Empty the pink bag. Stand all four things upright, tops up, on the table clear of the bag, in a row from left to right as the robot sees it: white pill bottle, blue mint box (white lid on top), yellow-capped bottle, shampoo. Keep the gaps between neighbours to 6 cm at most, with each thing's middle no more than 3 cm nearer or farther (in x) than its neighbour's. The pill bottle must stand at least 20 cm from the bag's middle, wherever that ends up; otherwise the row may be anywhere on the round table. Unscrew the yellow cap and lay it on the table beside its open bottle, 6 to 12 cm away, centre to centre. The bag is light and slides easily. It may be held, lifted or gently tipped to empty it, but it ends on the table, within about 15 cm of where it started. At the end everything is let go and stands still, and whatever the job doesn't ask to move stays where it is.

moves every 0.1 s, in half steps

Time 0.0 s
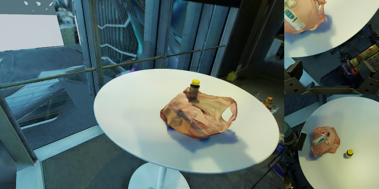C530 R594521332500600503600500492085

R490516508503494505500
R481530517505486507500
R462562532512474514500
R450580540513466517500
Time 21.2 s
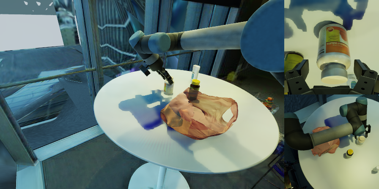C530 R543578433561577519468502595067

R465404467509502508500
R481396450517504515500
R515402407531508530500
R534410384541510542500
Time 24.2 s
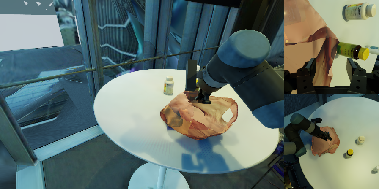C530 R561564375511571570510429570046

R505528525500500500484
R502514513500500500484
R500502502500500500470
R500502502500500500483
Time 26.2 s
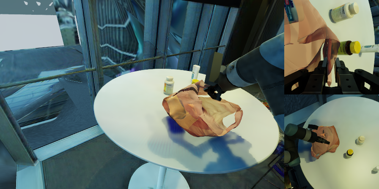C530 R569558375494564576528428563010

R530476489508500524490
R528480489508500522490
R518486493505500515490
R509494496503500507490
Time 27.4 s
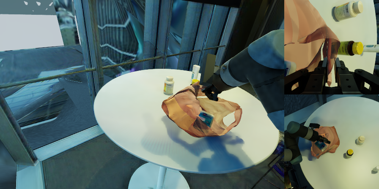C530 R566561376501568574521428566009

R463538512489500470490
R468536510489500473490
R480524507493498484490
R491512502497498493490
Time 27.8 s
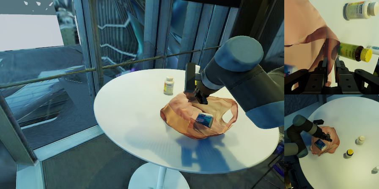C530 R561567378511571570511429570009

hold
hold
hold
hold
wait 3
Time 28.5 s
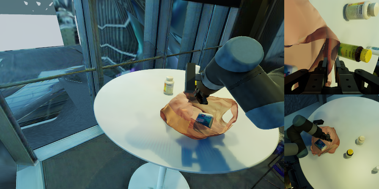C530 R561567378510571570511429570009

R500500498500500500514
R498500498500500500514
R498500498500500500536
R500498500500500500528
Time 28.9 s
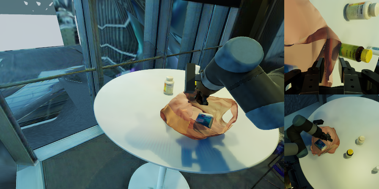C530 R561567378510571570511429570029

R500498500500500500522
R500498500500500500512
R498484487
R497470473
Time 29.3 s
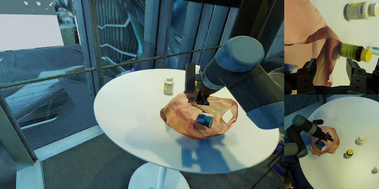C530 R561566376510571570511429570045

R494450456500502500500
R491442448500506502500
R498458455495532515500
R502480466493558529500
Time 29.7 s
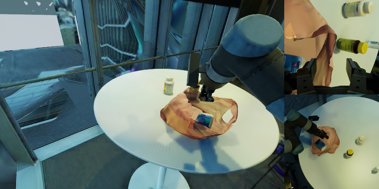C530 R560558368515573567522432570045

R508504479488584541500
R508508479488594545500
R510512479487600546515
R510512479487600548515
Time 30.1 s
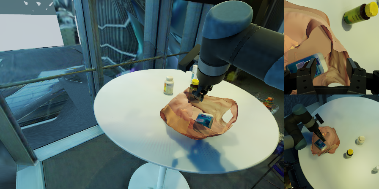C530 R562560364527583548573450546052

R510512481487602548531
R510512481487606550520
R508512481487604548520
R508512481487598548508
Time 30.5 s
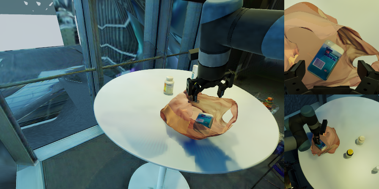C530 R563563360523595523597478492079

R507510483488590545500
R507508485488588543500
R506508489490568531500
R504506491492550523500
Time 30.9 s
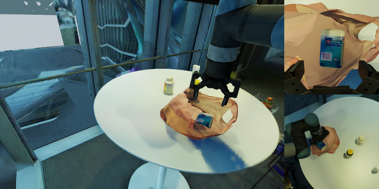C530 R564565358508599509586497449080

R503502496496522511500
R502500498499510506500
hold
hold
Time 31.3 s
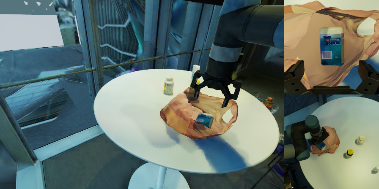C530 R564565357504600507581501441080

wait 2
R505516505
R509532508500502498500
R514556515501502496500
R515568517501502494500
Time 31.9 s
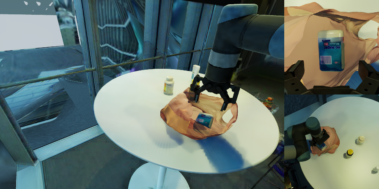C530 R566571359505600508580500441080

R515576519
R511576516501502496500
R508568512
R507562507
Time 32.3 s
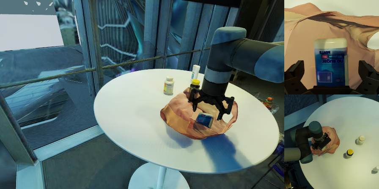C530 R568583362507599508580499440080

R506550503
R504546503
R502530500
R502520500
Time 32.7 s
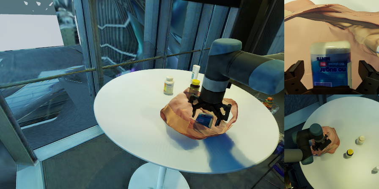C530 R568590362507599508580499440080

R502508500500500500490
R502506500500500500490
R500504500500500500460
R500504500498500500460
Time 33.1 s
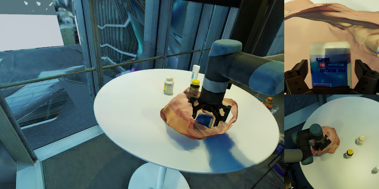C530 R568591362507599508580499440063

R500502500500500500460
R500502500500500500460
R500502500500500498460
R500502500498500498460
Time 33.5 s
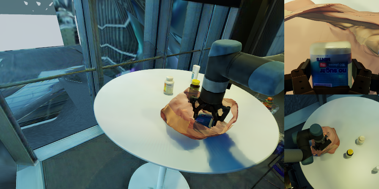C530 R568591362508599508580499440057

hold
hold
hold
hold
R501486496
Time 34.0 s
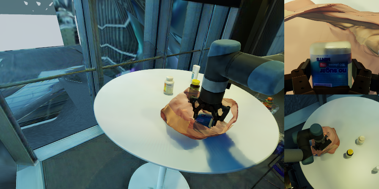C530 R568591362508599508580498440056

R499468492
R500446488500500502490
R500436488
R503422482499500506490
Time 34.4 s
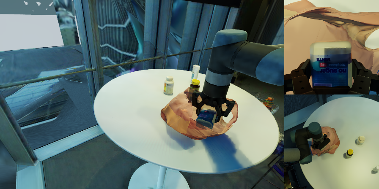C530 R569584360508599507580498440056

R506412479
R507392471497500506490
R510380465
R510394469
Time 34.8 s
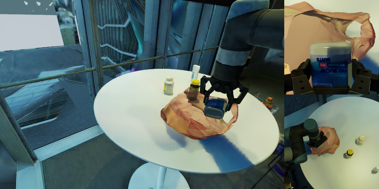C530 R571565354505600505580499440056

R508416477500500502490
R502456490
R499476496
R498494502
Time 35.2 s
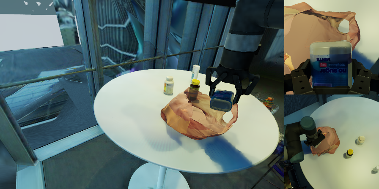C530 R571557352505600504580498440056

R498494502
hold
hold
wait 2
R492488509502486502490
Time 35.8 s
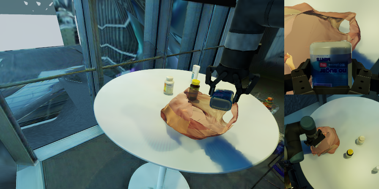C530 R571557352505600505580499440056

R484476519501474504490
R465454546501442506490
R452444564499422506490
R435446586499400508490
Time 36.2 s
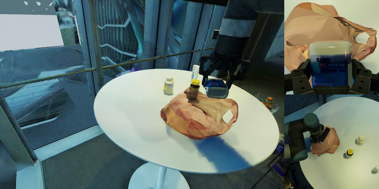C530 R564548360499600506596503473056

R430460593499398508490
R424480604501396508490
R421494607501396508490
R421516607499400508490
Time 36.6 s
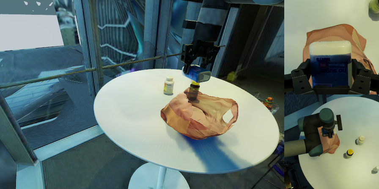C530 R550544378491600503593508537057

R424528604499402508490
R432554593499410508490
R438568584499414508490
R448596570499424506490
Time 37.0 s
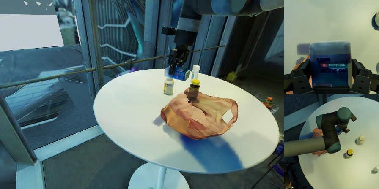C530 R538553395486599495558512581057

R456610561499430504490
R465628546499440504490
R470634541499444504490
R478628531499458504490
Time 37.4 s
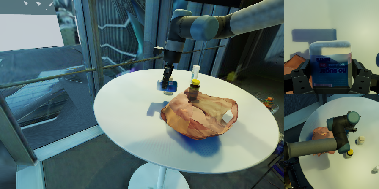C530 R531574403486599490524513596057

R483614523500470502490
R490590510500486502490
R495576503500492500490
R500548500
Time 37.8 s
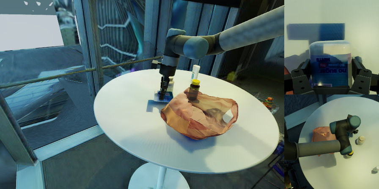C530 R529588405486598489514513598057

R500530500
R500516498
R500516498
R502512498498500500519
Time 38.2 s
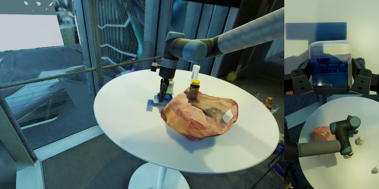C530 R529591406486598489513512598057

R502510498498500500519
R503508496498500500519
R502508498500500500515
R502508498
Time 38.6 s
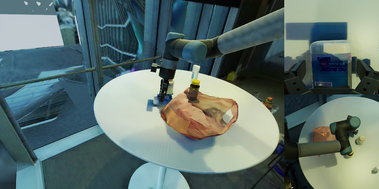C530 R529591405486598489513513598076

R502506500
hold
hold
hold
R502500500501498486500
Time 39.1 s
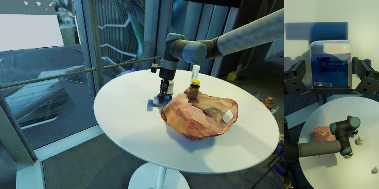C530 R530592405487599489513513598076

R504498501501496472500
R504496501502492443500
R506496499503492427500
R504498499505490416500
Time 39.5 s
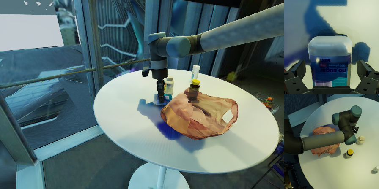C530 R531592405522597490513507599076

R504502499505490418500
R502502500504490434500
R500502500503492450500
R500502498503496474500
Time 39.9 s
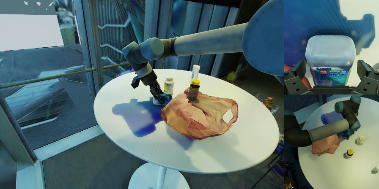C530 R532592406558581494509501600076

R496502499502498488500
R496500499500500500491
R496498499500500500491
R496498497500500500460
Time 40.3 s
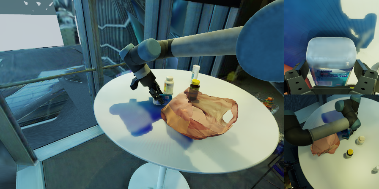C530 R532592405560580495509500600067

R498500500500500500460
R498500500500500500460
R498500500500500500460
R500500500500500500460
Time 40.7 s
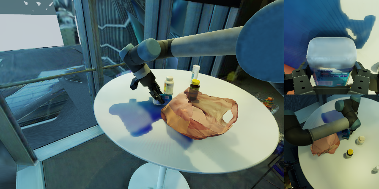C530 R532592405560580495509500600054

R500500500500500500460
hold
R500480500
R500460500500500502490
R508424514503500519490
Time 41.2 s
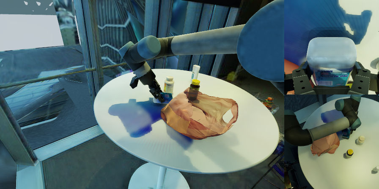C530 R532588405559580495509500600054

R518402526506502534490
R536378547510504557490
R546368561512506569490
R557378576514506580490
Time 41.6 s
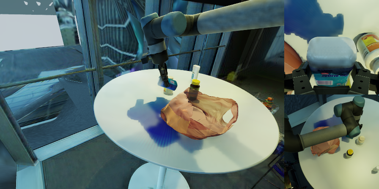C530 R537569414529596498511499599054

R558394580514506578490
R568414586514506580490
R571418590513506582490
R571442588513506582490
